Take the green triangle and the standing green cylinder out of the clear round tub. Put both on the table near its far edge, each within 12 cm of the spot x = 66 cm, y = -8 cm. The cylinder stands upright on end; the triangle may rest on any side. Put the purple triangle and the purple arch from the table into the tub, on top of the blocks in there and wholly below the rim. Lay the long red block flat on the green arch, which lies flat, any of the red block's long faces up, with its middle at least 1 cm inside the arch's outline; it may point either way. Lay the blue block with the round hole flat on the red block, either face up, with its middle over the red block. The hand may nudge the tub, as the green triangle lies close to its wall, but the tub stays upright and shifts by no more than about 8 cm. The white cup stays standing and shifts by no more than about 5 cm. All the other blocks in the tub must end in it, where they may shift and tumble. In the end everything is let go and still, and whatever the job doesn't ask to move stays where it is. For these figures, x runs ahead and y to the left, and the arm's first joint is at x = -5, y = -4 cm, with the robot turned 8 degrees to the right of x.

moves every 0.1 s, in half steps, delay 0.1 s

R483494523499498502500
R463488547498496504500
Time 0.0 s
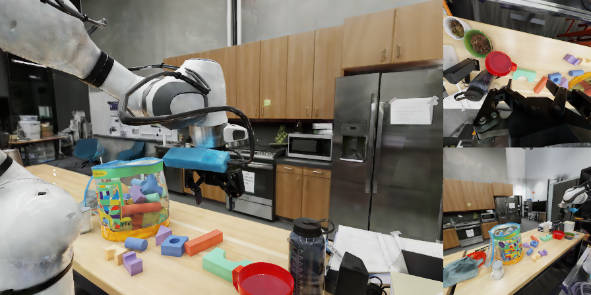C508 R496561399504598517409496542088e403467315

R461486550497496505500
R450480560497496507500
R448476564496496509500
R445472571494496508500
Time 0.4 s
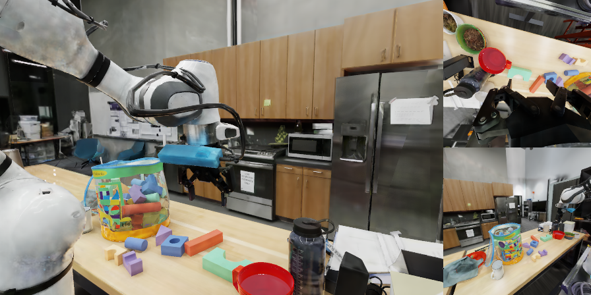C508 R490560406502599517408495539088e404466315

R457474559494496508500
R455476563494496508500
R453476567494496508500
R446474574493496510500
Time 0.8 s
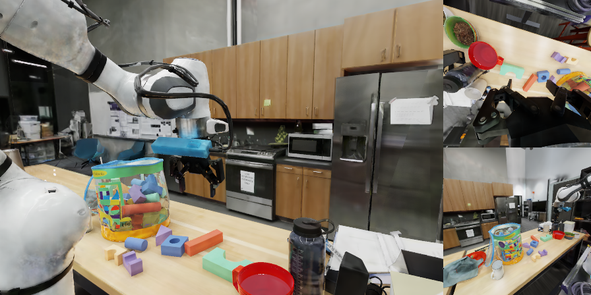C508 R483558415499599515407494536088e406465317

R456476561494496508500
R455476563494496508500
R453474567493496510500
R446472574493496510500
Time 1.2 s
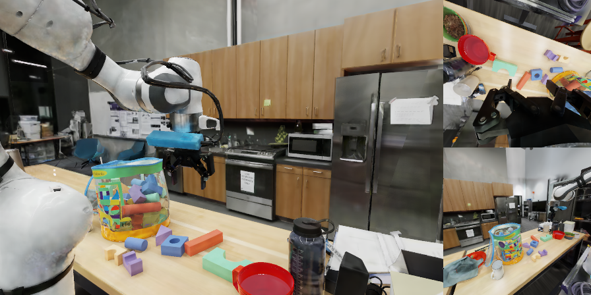C508 R476555424496599513406492533088e409463320

R455476563494498508500
R454476565494498508500
R451476568493496510500
R443474575492496512500
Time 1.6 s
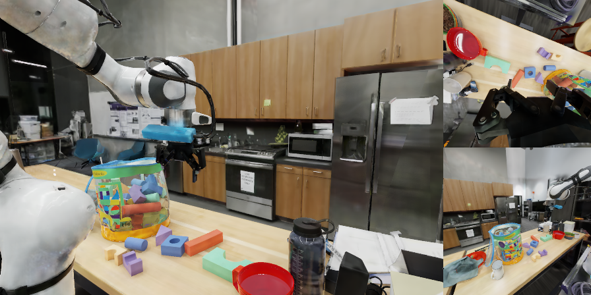C508 R467552434493599511405490530088e413461326

R454476565493496510500
R453476567494496508500
R452476570493496510500
R444474578493496510500
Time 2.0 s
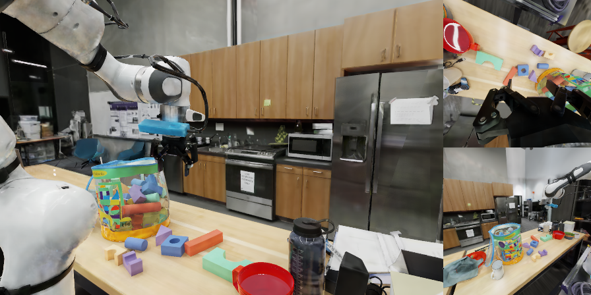C508 R461550442490599509405488527088e415460331

R453476564494498508500
R452476566494498508500
R448476569493496510500
R442472577492496512500
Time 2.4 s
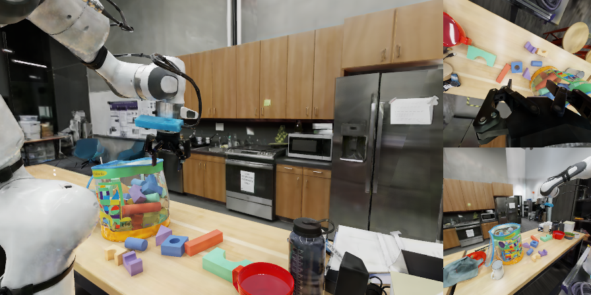C508 R454547451487599507404486525088e417458338

R452476566493496510500
R453476568493496510500
R449476571493496510500
R443472579493496510500
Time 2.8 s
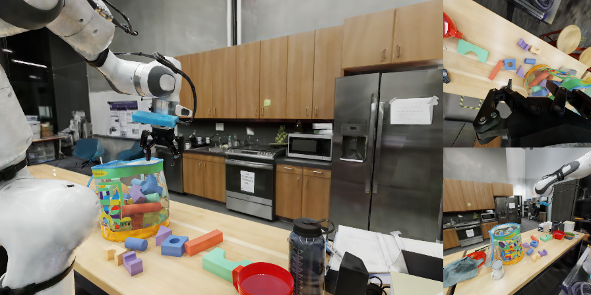C508 R447545460483599504404483522089e419458345

R452476566492498507500
R448478569492496507500
R445478571491496509500
R438476577493496510500
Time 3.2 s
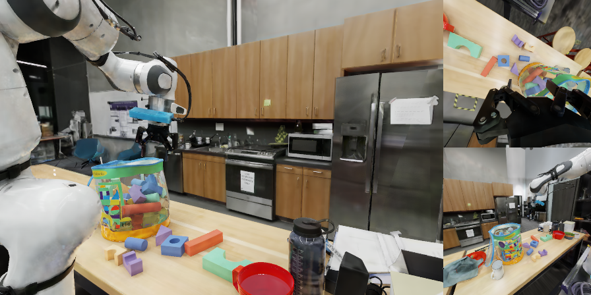C508 R438542470481598501404481519089e421458355

R448480564493496510500
R445482565493496510500
R442482568493496510500
R434480575493496510500
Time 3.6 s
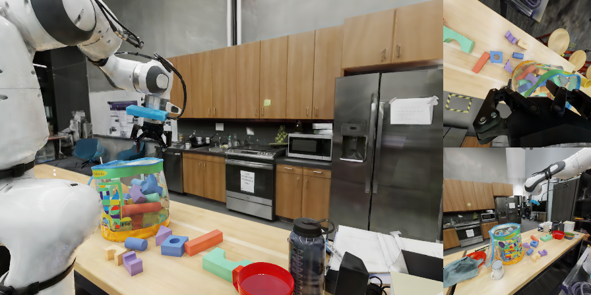C508 R431541478478598499404478516089e422459362

R444482562494496508500
R441484565491496509470
R436486565491496509470
R429484573493496510472
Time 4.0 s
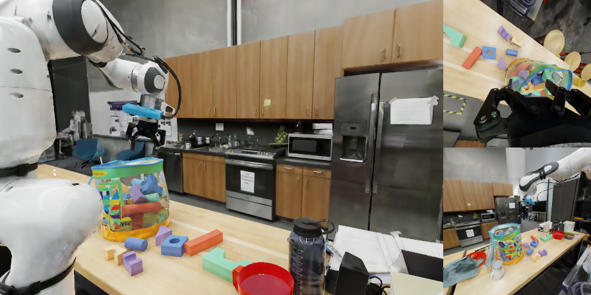C508 R423539487475597496404476514081e422461371

R441486561494498508483
R438488562493496510493
R435488563493496510500
R428488568493496510500
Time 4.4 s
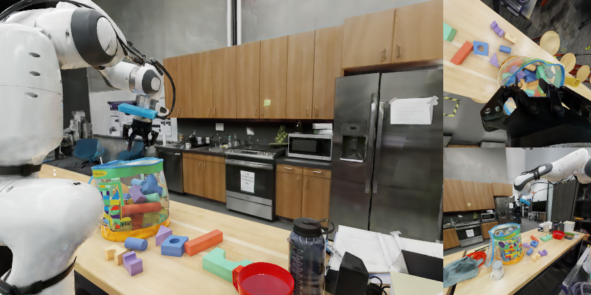C508 R414539495473596494404474511058e422464380

R440490558494496508500
R435496558491496509500
R432502561490496511500
R425504566490494511500
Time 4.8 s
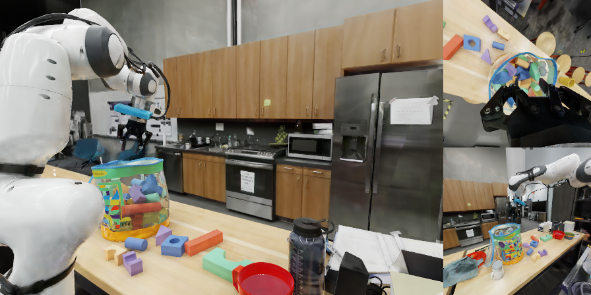C508 R404539503470595490405471508058e422469390

R439502555493496510500
R441518552493496510500
R441532545492494512500
R447532537493494510500
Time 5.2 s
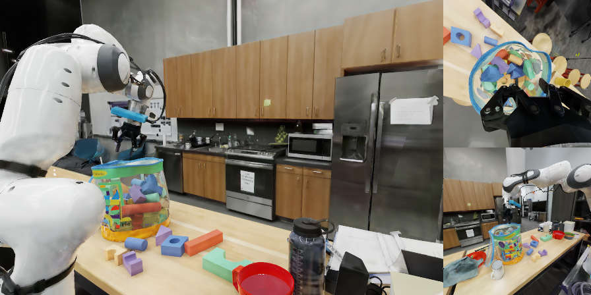C508 R395543510467594487406468506058e421475399

R452548528493494510500
R455560521492494512500
R462552515493494510500
R467556513496494509500
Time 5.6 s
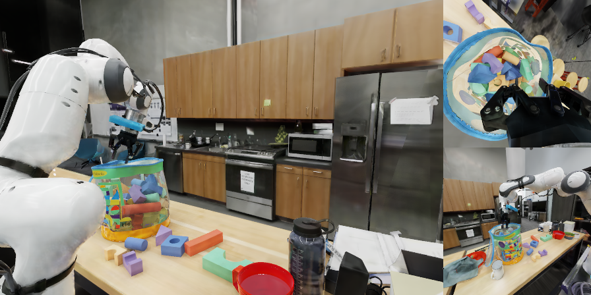C508 R390551512465592482406465504058e420480405

R472554513499494511500
R475550511500494509500
R479540508500496509500
R482534505501498507500
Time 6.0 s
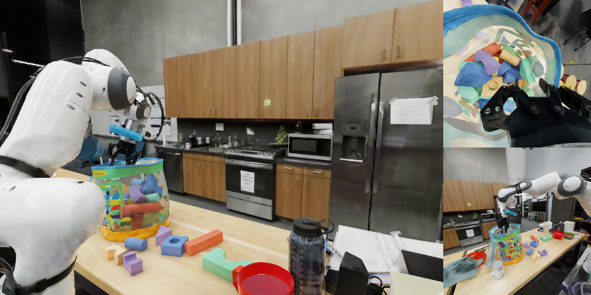C508 R386561513463591479407463503058e420484408

R483526503501498507500
R484522501501498507500
R484518501501498507500
R484516501501498507500
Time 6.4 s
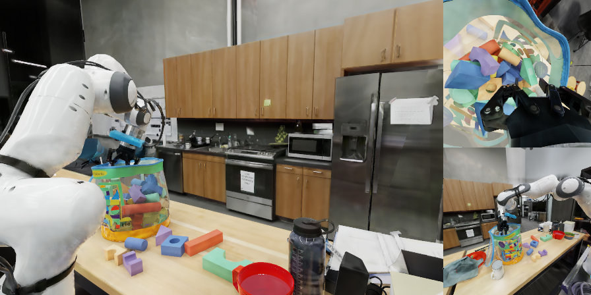C508 R385566513462590478408462502058e420485410

R487514500502498505500
R487514500502498505500
R487514500502498505500
R488510501
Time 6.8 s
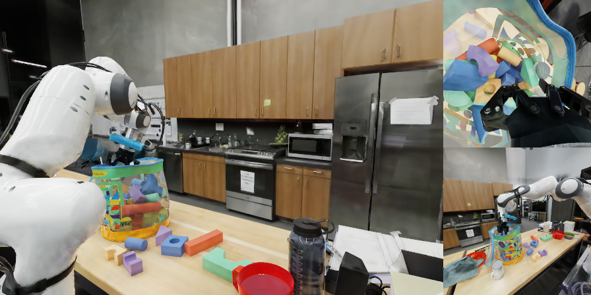C508 R384569513462589477408461501058e420486411

R488504501
R490500502
R490496502
R490496502
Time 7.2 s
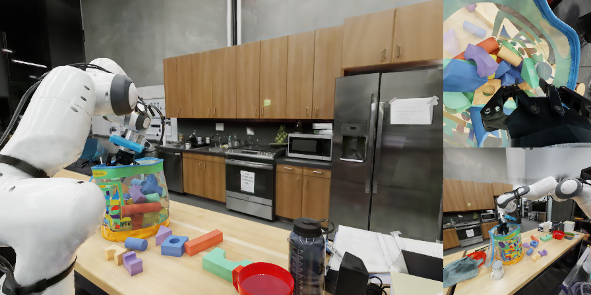C508 R384570513462589477408461501058e420487411

R492496503
R493496501
R496498500
hold
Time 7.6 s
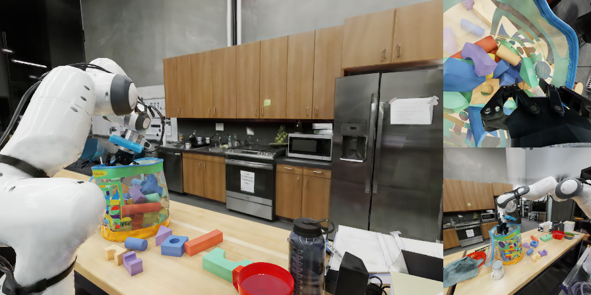C508 R383570513460589477409459500058e420487411

hold
hold
hold
hold
R503498499
R503498499
R503498499
R503498499
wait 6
R490524493
R481548489
R478564490
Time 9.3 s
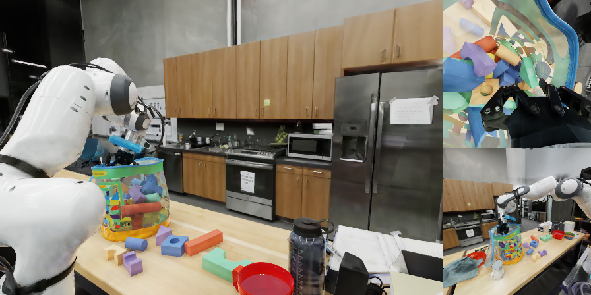C508 R382572513460589478409459500058e420486411

R478568490
R485562495
R491556500
R506540507
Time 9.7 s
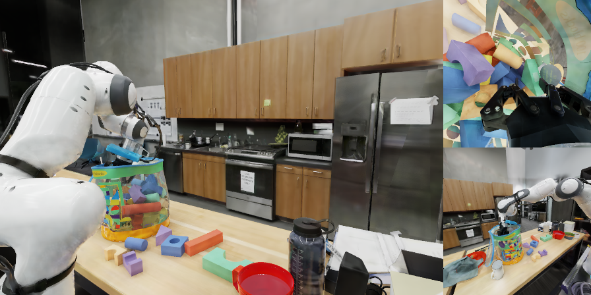C508 R380580510460589477409459500058e419486411

R517526510
R527516513
R535512514
R532496513
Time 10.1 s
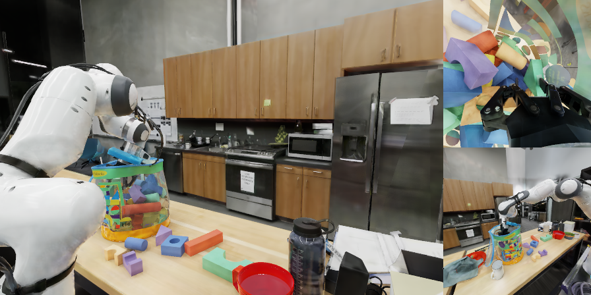C508 R383583510460589478409459500058e420487411

R524478511
R498468508
R477458502
R467466500
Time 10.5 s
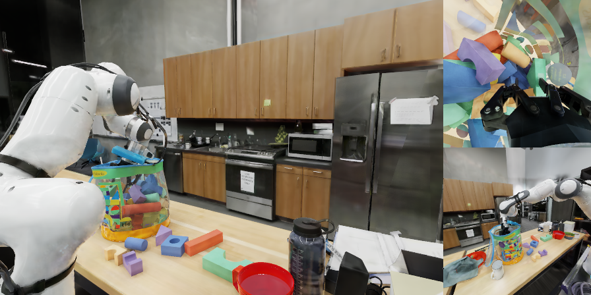C508 R385581511459589479409458500058e421486411

R463476498
R467486500
R473492501
R475494502494502499500
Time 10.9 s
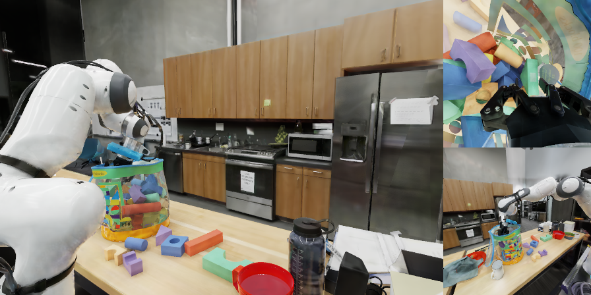C508 R381577511460589479409458498058e420485410

R477494502
R479494503
R482496505
R489496506
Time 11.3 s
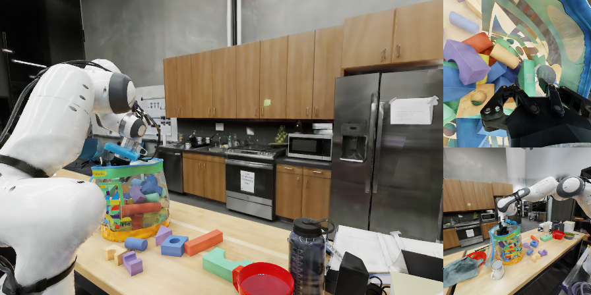C508 R378577510460589478409458498058e419485410

R490496507
R493496506
R493496506
R494498508
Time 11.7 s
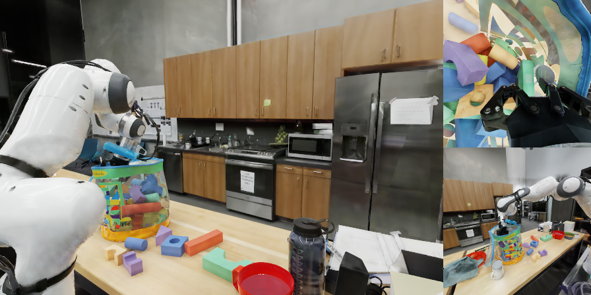C508 R378577510460589478409458499058e419485410

R497502507
R498506508
R502508505
R503506504
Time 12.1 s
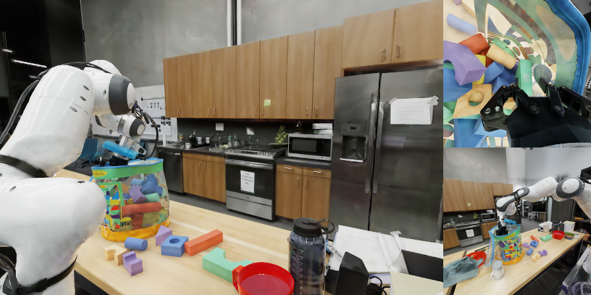C508 R377576511459588477409458501058e418486411

hold
hold
R501496498
R501496498
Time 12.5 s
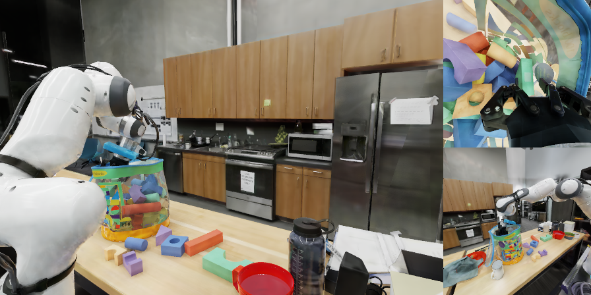C508 R377577511459588477409458501058e418487411

hold
R502498496
R502498496
R502498496
R502498496
R502498496
R502498496
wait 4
R502502496
R502502496
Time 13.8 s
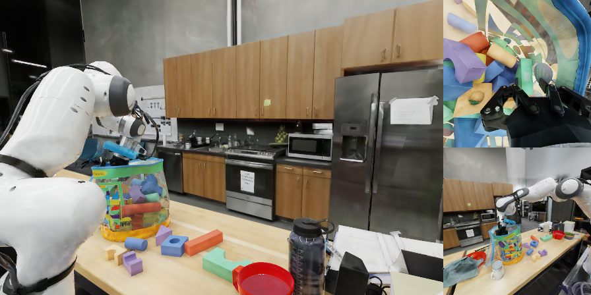C508 R377576511460588477409459501058e418487411

hold
hold
hold
hold
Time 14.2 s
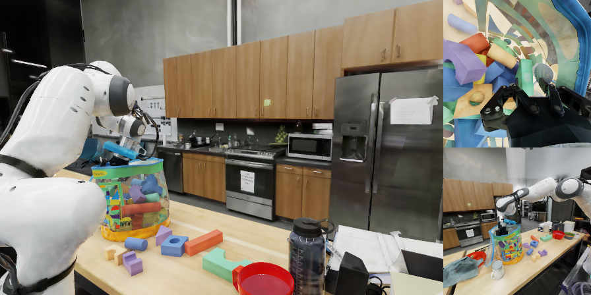C508 R377577511460588476409459501058e418487411

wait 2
R496516505
R490530507
R490528507
R491534509
R490536511
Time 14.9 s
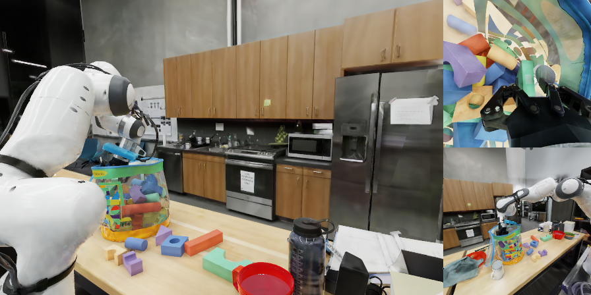C508 R377579510460588476409459501058e418487411

R491532514
R496532514503500499500
R498530514504502497500
R498530514504502495500
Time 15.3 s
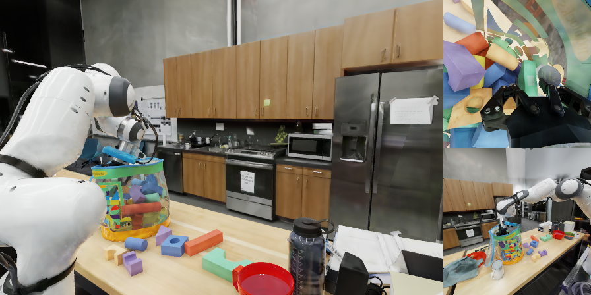C508 R377581510460588476409459501058e418487412

R500530513504502491500
R505530513503504488500
R506532511503504484500
R504528511502504486500
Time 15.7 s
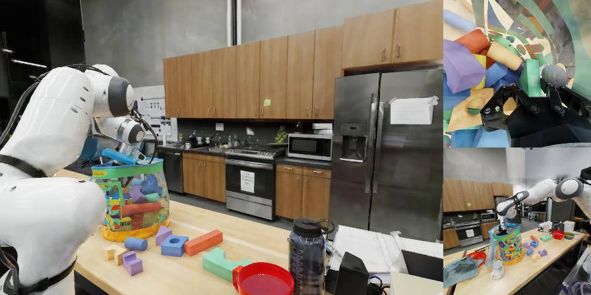C508 R377584510462590477408461502058e417487412

R502522510503504488500
R500516509502504492500
R500514509502502492500
R500512509501502494500
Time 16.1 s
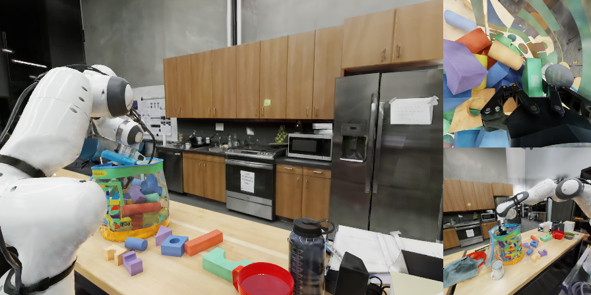C508 R378586510464591478407464503058e417487412

R500510509501502494500
R498510508
R498508508
R497508507
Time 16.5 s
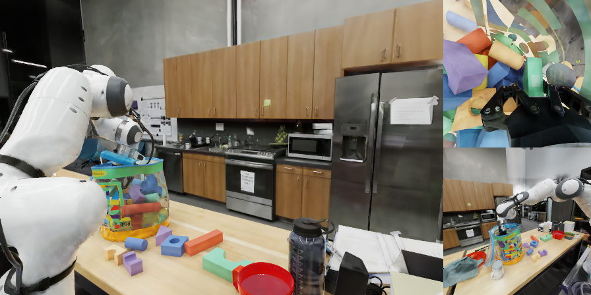C508 R378586511466592479406466504058e416487412

R497506505
R497502505
R497500505
R497498505
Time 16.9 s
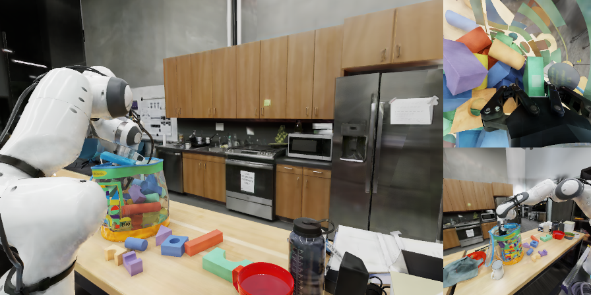C508 R378587511467592479406467504058e416488412

R498496504
R498496504
R497496501
hold
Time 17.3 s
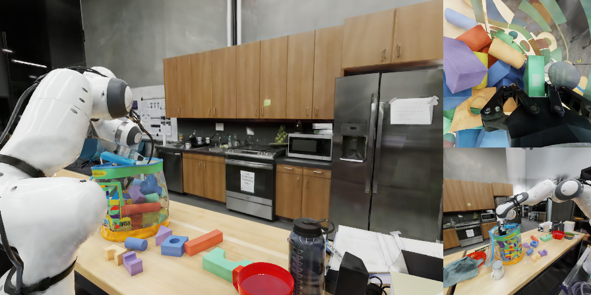C508 R378587512467592479406467504058e416488412

hold
R499498497
R500498496
R500498496
R500498496
R500498496
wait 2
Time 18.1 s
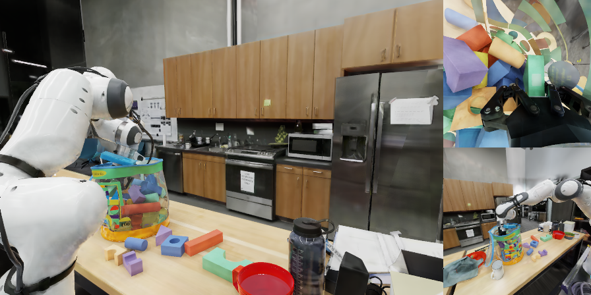C508 R378587512467592479406467504058e416488412

hold
R501500498500500500460
R501500498500500500460
R501500498502500501460
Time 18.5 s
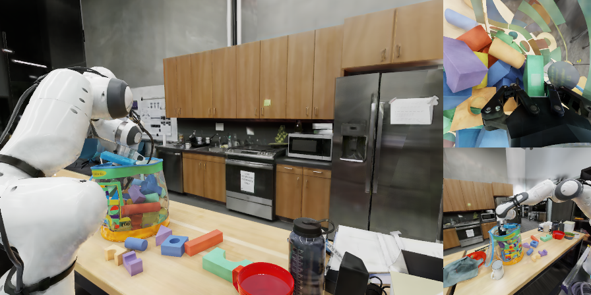C508 R378587512467592479406467504050e416488412

R502500501502500501460
R503500499502500501465
R504500500502500501469
R504500500502500501469
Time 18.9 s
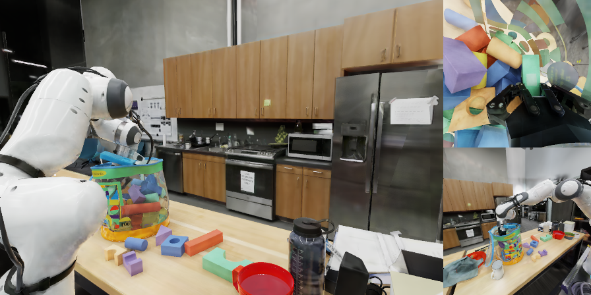C508 R377587511467592479406467504031e416488412

R504500500502500501469
hold
hold
hold
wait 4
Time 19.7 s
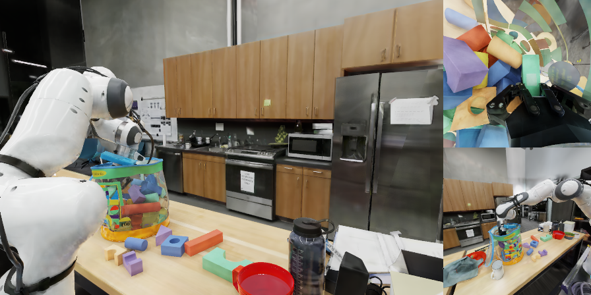C508 R378587512467592479406467503031e416488412

hold
hold
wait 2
R505468503
R512438503
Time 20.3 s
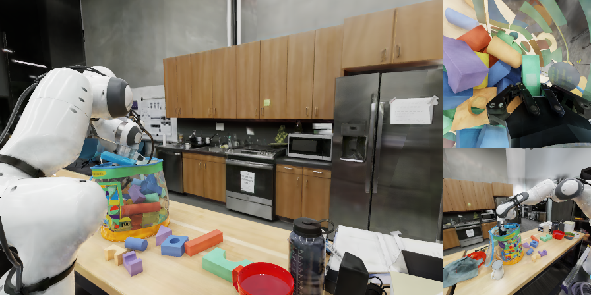C508 R378587511467592480406467503031e416487411

R522400504
R529372505
R533356504
R533354504
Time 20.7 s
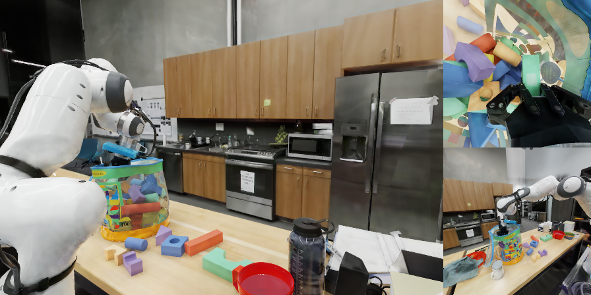C508 R381575512466592481406466503031e418485409

R532358506
R532364508495502497490
R540370510495504497490
R548376511495506496490
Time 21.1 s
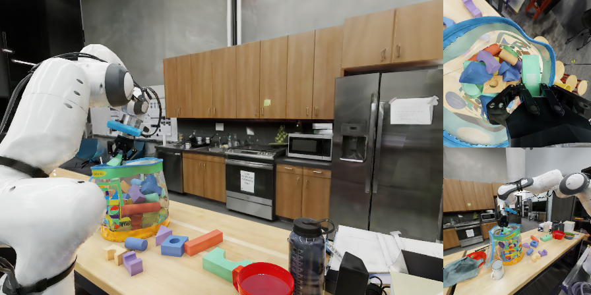C508 R387550513465592481406465502031e420481406

R575392511497510492490
R600406509499516488490
R610438505500518485490
R612464501501520483490
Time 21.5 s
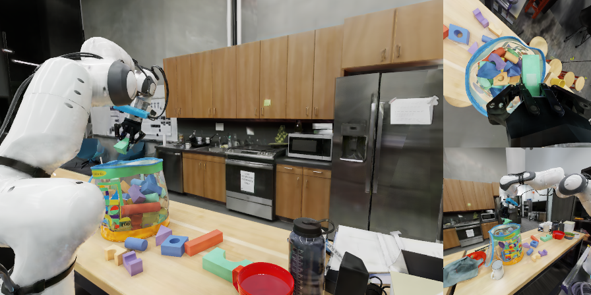C508 R397536514465592484406466505031e422481406

R607482497500518482490
R576494493499514484490
R573500490499514484490
R578504488500516485490
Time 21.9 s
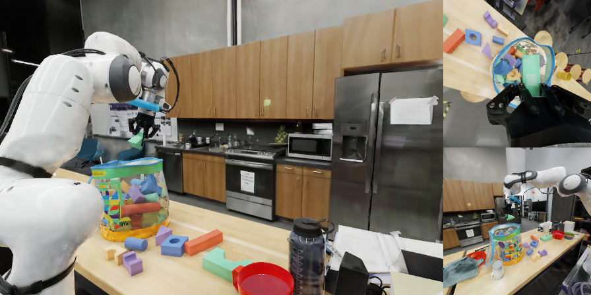C508 R413532514468594488405470512031e426479403

R593504490501518483490
R578502490502516486490
R580502489503516484490
R584502491503516484490
